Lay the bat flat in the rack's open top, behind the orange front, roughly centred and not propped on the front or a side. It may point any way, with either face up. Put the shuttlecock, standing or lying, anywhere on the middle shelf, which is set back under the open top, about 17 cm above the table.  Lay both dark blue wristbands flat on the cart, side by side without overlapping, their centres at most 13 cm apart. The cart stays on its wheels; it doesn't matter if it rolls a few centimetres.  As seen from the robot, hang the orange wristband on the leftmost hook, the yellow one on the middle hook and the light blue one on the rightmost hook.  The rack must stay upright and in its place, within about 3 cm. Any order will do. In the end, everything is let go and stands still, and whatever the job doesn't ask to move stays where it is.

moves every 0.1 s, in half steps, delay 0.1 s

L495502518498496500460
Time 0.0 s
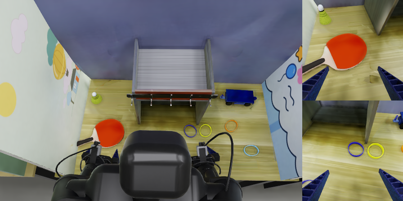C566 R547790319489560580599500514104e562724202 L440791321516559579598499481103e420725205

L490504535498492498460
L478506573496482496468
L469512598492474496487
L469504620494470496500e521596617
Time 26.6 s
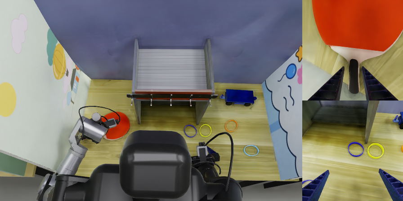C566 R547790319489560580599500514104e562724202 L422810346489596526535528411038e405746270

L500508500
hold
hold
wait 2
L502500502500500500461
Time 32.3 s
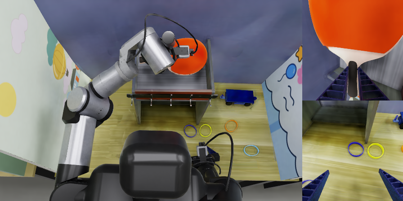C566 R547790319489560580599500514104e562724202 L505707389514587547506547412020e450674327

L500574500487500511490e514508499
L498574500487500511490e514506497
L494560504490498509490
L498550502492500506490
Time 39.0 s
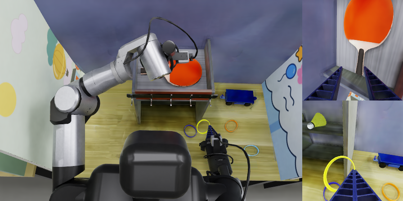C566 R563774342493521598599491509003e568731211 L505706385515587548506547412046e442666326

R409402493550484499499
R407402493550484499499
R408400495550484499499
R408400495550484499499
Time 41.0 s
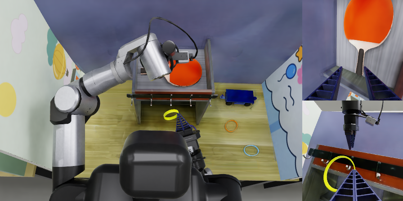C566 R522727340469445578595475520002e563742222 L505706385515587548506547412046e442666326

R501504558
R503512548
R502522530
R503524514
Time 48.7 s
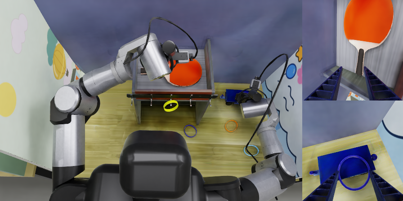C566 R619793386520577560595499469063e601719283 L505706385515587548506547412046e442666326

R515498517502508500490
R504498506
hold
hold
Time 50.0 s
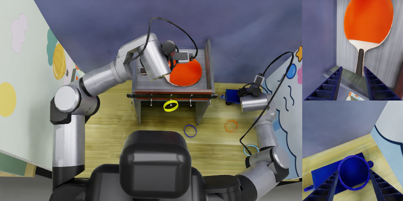C566 R624794391528577558590500457063e596720290 L505706385515587548506547412046e442666326

R508532502500516502490
R506530502500510500490
R508522500500506500490
R500516502
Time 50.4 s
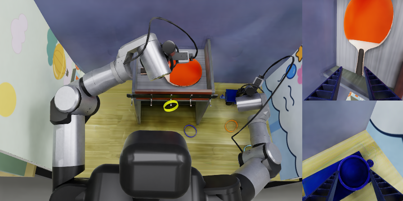C566 R625800392533577555586500448063e592722294 L505706385515587548506547412046e442666326

R504504500
hold
hold
R504500498
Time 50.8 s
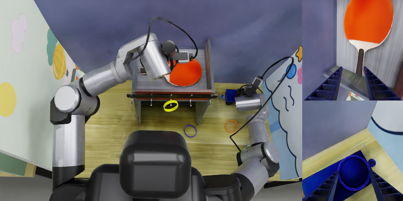C566 R625801392533577555586501448063e590723294 L505706385515587548506547412046e442666326

R504500498
R504502498
hold
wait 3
R500500500500500500532
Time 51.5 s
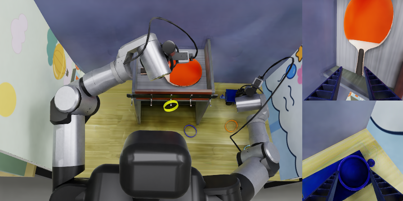C566 R625801392533577555585500448063e591723294 L505706385515587548506547412046e442666326

R500498500500500500532
R500498500500500500527
R500498500500500500508
R498480498
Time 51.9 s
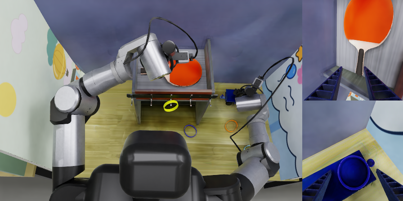C566 R625801392533577555585500448093e591723294 L505706385515587548506547412046e442666326

R496464494
R494460458494494508500
R491466418489486519500
R502484388487480521500
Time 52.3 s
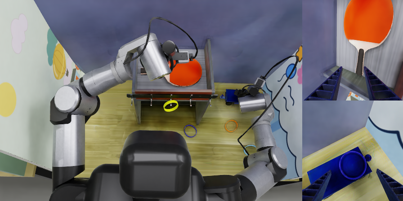C566 R624795385527580553587503450094e597720287 L505706385515587548506547412046e442666326

R499502380487476523500
R499516372491476517500
R501514376499476510500
R493520372500474504500
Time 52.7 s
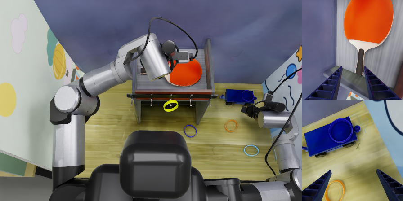C566 R624795361507586551593513466094e608714267 L505706385515587548506547412046e442666326

R497518372502474496500
R491516372499474490500
R489512370497476488500
R486508387497478486500e489466410
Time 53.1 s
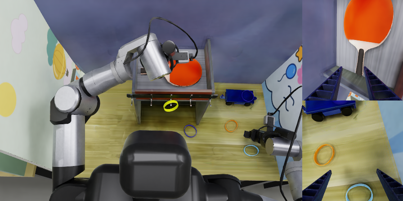C566 R623798335501586552598509484094e611706245 L505706385515587548506547412046e442666326

R486506399497480486500e484472423
R488502433498486492500
R493502454498492494500
R497498482
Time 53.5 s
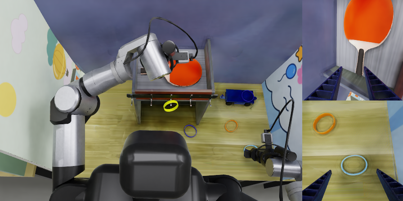C566 R621800317502587550600501496094e609700231 L505706385515587548506547412046e442666326

R496500494
R498498502
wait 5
R500510504
R500522508
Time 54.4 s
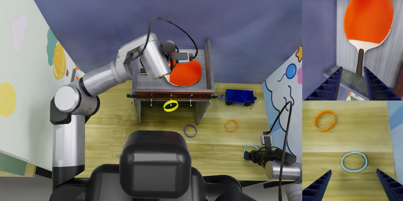C566 R620800316502587550600500497094e609700230 L505706385515587548506547412046e442666326

R503538514
R503548518
R503546516
R503538512
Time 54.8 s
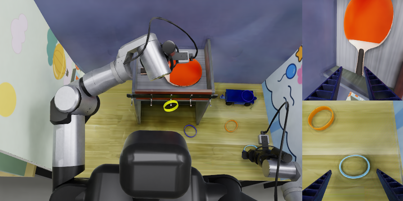C566 R621807319502587550600500497094e608706233 L505706385515587548506547412046e442666326

R502526508
R502516506
R502508504
R502504502
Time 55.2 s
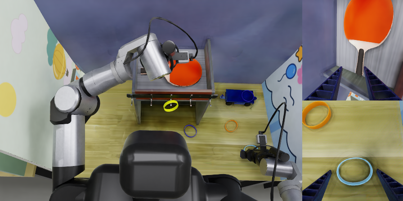C566 R621812320502587550600500497094e607710235 L505706385515587548506547412046e442666326

hold
hold
hold
R500500500500500500460
R500500500500500500460
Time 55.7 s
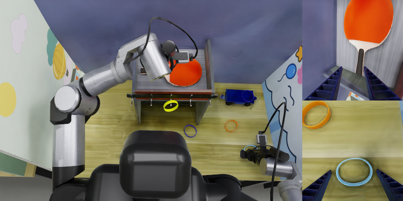C566 R621812320502587550600500497088e607710235 L505706385515587548506547412046e442666326

R500500500500500500460
R500500500500500500460
R500500500500500500460
R500500500500500500460
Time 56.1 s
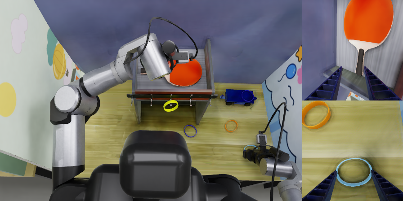C566 R621812320502587550600500497070e607710235 L505706385515587548506547412046e442666326

R494478502504500500490
R488458505508498502490
R457426516532496502490
R427406526554496501490
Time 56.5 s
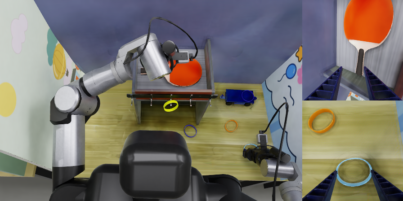C566 R620808321501585553600501497070e608708233 L505706385515587548506547412046e442666326

R407402521560496503490
R407396523562496502490
R407394521560498503490
R407398517556500501490
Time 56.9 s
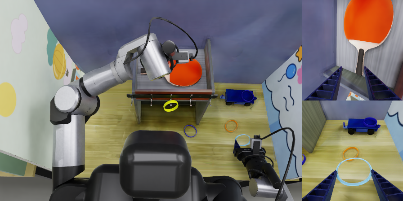C566 R601785328498550586600501501070e596708214 L505706385515587548506547412046e442666326

R407396517556502501490
R407396517554502501490
R409396515552502501490
R409392517552502501490
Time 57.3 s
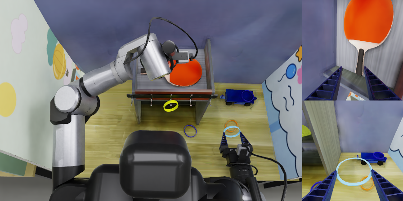C566 R583763332500512599600500500070e584714206 L505706385515587548506547412046e442666326

R409390517550502501490
R411390515550502501490
R421398514546502501490
R427408512542502502490e449556521
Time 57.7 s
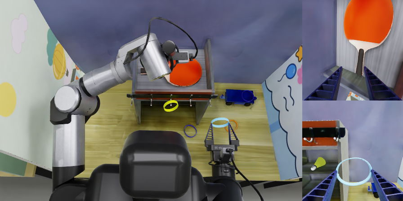C566 R565741335501476597600499498070e574723206 L505706385515587548506547412046e442666326

R446434509530502500490e461542518
R466460506518502501490
R486482503508500502490
R496494502
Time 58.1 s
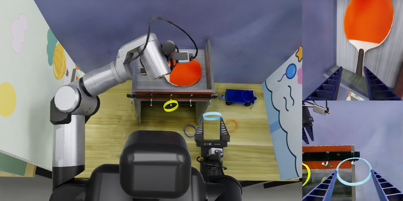C566 R555728336503458591600500497070e567731210 L505706385515587548506547412046e442666326

hold
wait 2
R501502516
R500502530
R499498548498500498490
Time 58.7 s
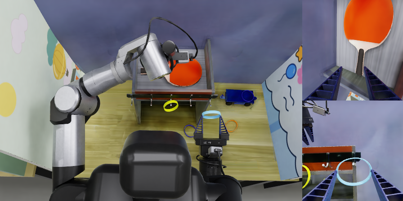C566 R555728338503457590600501497070e567733212 L505706385515587548506547412046e442666326

R499500560
R503508548
R502520532
R501522516
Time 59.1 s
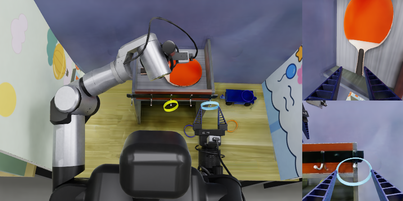C566 R555730348502458591600500498070e565739218 L505706385515587548506547412046e442666326

R500516506
R500508502
hold
hold
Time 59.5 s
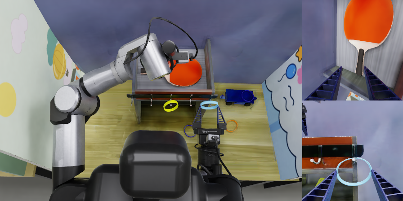C566 R555733350502458591600500497070e565740220 L505706385515587548506547412046e442666326

hold
R500500498500500500526
R500500498500500500526
R500500498500500500521
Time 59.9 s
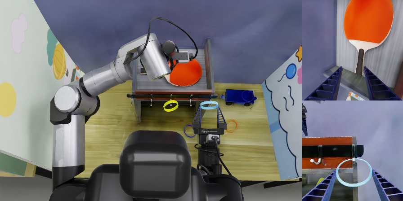C566 R555732350502458591600500497073e565740220 L505706385515587548506547412046e442666326

hold
R499504476
R497508454
R491546452480490495500
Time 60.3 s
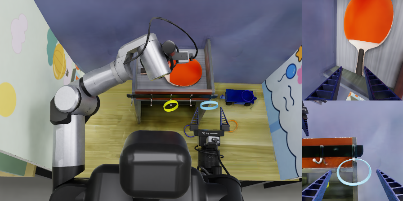C566 R555732348502458591600500497094e566740219 L505706385515587548506547412046e442666326

R486582461461480488500
R483600479449474483500
R484606497445472481500
R484602503445470481500
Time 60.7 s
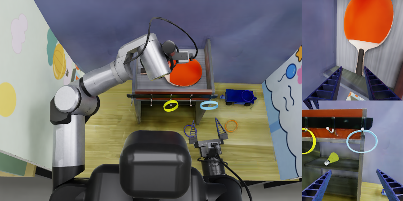C566 R551751341485487598599492514094e576728212 L505706385515587548506547412046e442666326

R484604503445470481500
R482600501447470481500
R482598501447470481500
R484596497445472479500
